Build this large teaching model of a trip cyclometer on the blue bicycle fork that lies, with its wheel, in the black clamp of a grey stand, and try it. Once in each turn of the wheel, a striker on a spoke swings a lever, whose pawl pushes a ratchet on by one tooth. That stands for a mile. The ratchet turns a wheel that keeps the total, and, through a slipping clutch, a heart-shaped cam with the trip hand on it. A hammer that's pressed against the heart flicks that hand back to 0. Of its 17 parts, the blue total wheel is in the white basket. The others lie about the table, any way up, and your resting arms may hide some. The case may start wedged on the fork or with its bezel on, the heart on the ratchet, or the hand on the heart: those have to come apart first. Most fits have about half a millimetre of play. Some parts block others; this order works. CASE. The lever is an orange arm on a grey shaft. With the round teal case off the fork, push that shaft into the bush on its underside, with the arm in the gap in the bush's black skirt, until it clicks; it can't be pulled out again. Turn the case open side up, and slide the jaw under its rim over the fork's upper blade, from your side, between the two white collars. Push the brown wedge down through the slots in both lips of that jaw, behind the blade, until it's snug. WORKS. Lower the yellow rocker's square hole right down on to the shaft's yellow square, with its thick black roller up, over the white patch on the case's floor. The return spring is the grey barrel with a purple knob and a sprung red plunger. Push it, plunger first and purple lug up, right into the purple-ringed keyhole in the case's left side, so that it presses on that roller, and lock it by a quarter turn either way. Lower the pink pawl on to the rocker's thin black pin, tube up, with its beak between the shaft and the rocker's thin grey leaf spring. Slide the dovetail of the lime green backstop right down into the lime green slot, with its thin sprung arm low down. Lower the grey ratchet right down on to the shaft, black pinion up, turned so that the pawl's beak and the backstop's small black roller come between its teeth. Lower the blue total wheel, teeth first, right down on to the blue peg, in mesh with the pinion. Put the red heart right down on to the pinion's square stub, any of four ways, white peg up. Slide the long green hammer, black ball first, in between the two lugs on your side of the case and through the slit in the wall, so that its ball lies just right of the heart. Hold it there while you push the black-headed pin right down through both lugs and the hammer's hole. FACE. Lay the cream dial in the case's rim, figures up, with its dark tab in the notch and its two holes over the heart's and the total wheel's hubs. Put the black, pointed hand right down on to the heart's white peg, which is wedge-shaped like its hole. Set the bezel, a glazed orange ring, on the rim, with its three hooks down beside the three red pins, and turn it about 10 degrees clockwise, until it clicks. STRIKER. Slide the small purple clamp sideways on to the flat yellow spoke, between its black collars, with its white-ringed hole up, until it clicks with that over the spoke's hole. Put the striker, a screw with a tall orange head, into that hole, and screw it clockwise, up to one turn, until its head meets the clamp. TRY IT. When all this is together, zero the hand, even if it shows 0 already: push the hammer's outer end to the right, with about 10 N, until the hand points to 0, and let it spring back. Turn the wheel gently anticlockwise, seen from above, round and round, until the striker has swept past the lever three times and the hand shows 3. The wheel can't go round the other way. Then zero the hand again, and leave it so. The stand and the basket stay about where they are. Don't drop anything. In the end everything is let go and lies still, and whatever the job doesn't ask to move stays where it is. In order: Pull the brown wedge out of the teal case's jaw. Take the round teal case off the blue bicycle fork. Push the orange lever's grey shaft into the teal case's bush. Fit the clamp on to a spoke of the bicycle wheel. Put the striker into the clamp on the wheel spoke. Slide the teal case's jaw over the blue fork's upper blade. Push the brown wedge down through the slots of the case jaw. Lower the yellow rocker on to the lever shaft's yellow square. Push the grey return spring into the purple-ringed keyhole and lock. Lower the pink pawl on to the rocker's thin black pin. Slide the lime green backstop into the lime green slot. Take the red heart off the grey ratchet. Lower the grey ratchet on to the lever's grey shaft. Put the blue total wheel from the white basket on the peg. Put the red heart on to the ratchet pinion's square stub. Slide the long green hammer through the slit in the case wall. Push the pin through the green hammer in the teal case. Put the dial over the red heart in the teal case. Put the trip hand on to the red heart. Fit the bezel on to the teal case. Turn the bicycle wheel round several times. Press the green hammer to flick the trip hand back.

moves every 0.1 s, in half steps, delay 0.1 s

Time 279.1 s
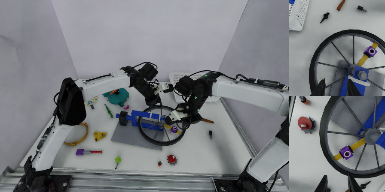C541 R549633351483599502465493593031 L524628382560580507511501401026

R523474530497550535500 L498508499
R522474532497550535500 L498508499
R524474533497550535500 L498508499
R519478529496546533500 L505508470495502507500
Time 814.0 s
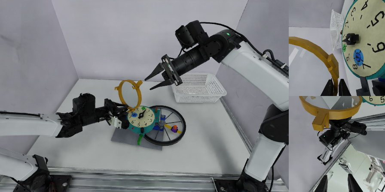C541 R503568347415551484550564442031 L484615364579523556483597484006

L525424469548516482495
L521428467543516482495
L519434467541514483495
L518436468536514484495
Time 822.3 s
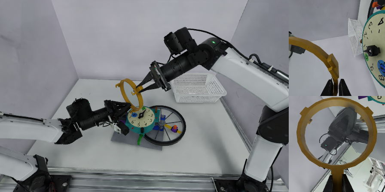C541 R495573346416551484550564443014 L487605357586501551490598516012

L500504500
R501496503 L500506500
L500508500
L487508495
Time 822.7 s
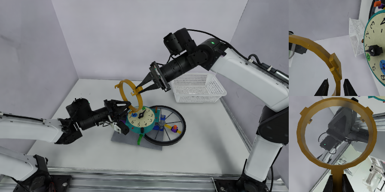C541 R494573345416551482551564442014 L487605357586500551491598516018

L475508488
L475510488
L470516484
R505504504502504494490 L474520484
R505506504502504494490 L473524481496502505500
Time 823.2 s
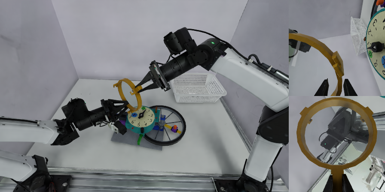C541 R494572345415549481550566443014 L485603356586498552492598517018

R505506504502504494490 L475524482496502505500
R506506502501504496490 L476526485496502505500
L478534485493502508500
R501496498 L479546488491502512500
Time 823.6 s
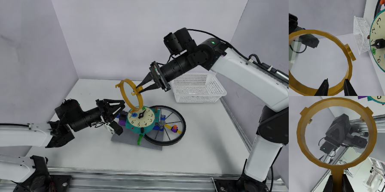C541 R495574346416552484550564442014 L481600354586494552495598520018

R500496496 L483548489491502512500
R500494496 L488552493489502513500
R500494496 L493556495489502513500
R501496498 L497556497489502513500
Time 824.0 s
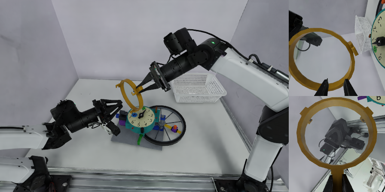C541 R495574346416552485550564442014 L479599353585493551495598521018

R501496498 L497554497489502513500
R499496497 L497552497489502513500
R497494497 L496546499489502511500
R496494499 L498532499493502508500
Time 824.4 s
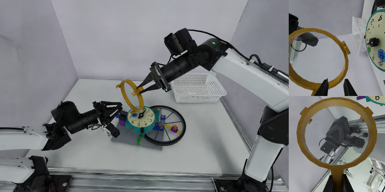C541 R495574346416552485550564442014 L479602352586497551493598519018

R496496499 L500518500496502505500
L503508499
L502504501
hold
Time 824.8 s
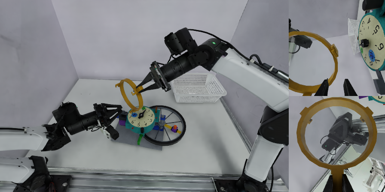C541 R495573346415551484550565443014 L479606352586500550490598516018

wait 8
R506498502
R511494504
R515492506
R518490503
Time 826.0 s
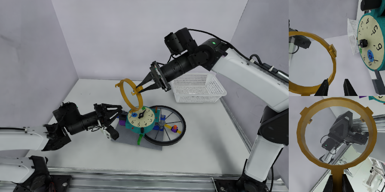C541 R495573346415551484550565443014 L479606352586501550490598516018

R520490503
R518488503
R515488501
R511488498
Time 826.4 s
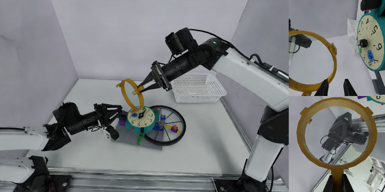C541 R496573346415551484550565442014 L479606352586501550490598516018

R511490498
R511490500
R509492499
R507492498
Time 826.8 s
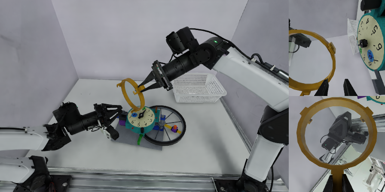C541 R496572346415551484550565443014 L479606352586501550490598516018

R503498499
hold
hold
hold
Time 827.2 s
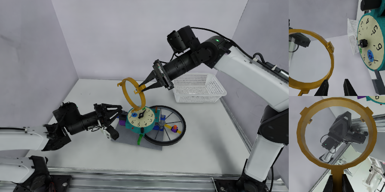C541 R497572346416551483550565443014 L479606352586501550490598516018

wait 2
R504506506515492499490 L492506516485496501500
R506516513530486501490 L486514531470492501500
R510524519540478500490 L477522543454490502500
R510536523548474499490 L475524544446490501500
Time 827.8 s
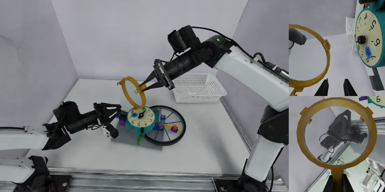C541 R498572346416551484552569450014 L477607356585504553489599511018

R510544523550472498490 L471528536441490499500
R510550523551470496490 L470532529437490498500
R510558523552470494490 L469530520436488495500
R512566524550470491490 L468526518436488493500
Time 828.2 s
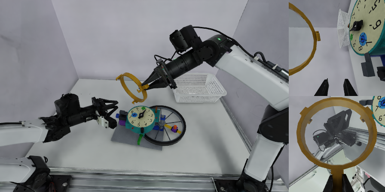C541 R500573348416552486554580475014 L472610363580517558489599487018

R512570526548470490490 L465526514436486493500
R514568526550470491490 L462524511437486491500
R513568528550470491490 L459524506437484491500
R514570526551468489490 L460522500438484489500
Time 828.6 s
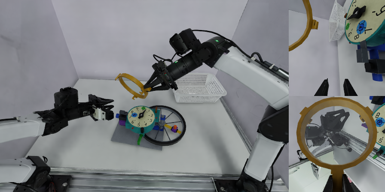C541 R502577350418555486556583503014 L466613368575529559494592462018

R514568526551468489490 L461518496438482487500
R514566526550466491490 L460516493438482487500
R516572525547466488490 L459516489439480486500
R516574525547466488490 L459514484439480486500
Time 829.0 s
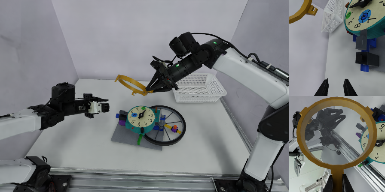C541 R504582353420559488552578535014 L458615371570542558504579439018

R517574523545466487490 L458512480440480484500
R517578523545464487490 L460510476440480484500
R519576524545464487490 L461508473441478482500
R519574524545464487490 L463506469441478482500
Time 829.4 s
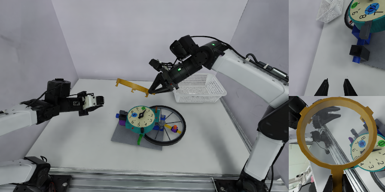C541 R507586355422562489544566560014 L450617372565551556517562424018

R519576522544462487490 L462506464441476480500
R518576520542462486490 L463502462441476480500
R521576519542462486490 L464502459442474478500
R521580519540460485490 L468498456442474478500
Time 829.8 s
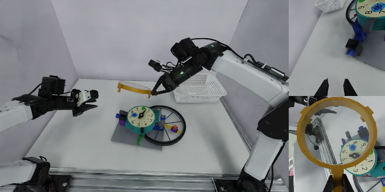C541 R510590357424564490534552579014 L444617371562558553530545416018

R521582519538460484490 L471498453443474476500
R522578517537460486490 L472496451445474477500
R522582517537458486490 L473494447445474477500
R522588515535458486490 L474494445445472477500
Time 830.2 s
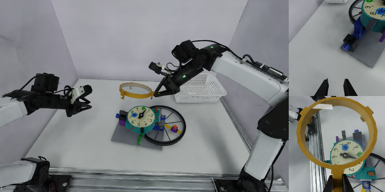C541 R513594359426567491518532593014 L438617368560563549546524414018

R523584513535458486490 L486494452456480479500
R523584513534458485490 L497498458468490484500
R523584513534456485490 L506498466479496488500
R524586511534456485490 L508496473484500492500
